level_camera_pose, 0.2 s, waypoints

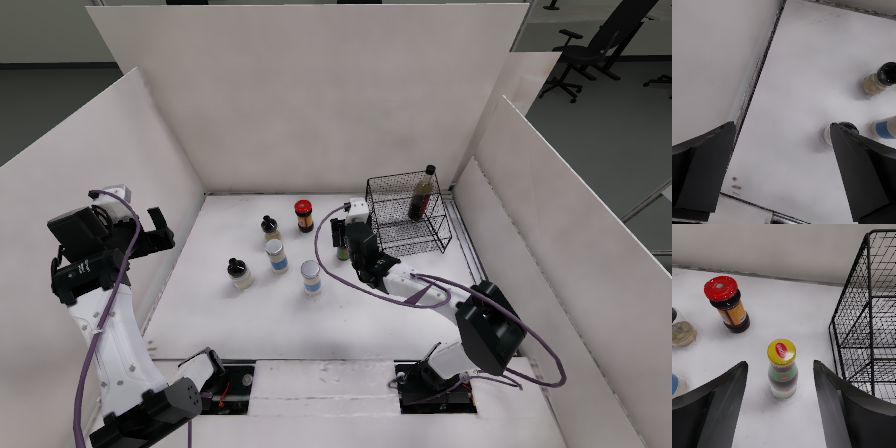R 31 630 508, -18 21 96, 98 -1 19, 63. L -466 512 381, -25 46 85, 96 0 28, 92. Camera 850, -1 77 63, 100 1 0
R508657377482521596598499519063 L384628345475546585596500528092

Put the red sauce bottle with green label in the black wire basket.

R507657381482521596598499519065 L384628345475546585596500527092
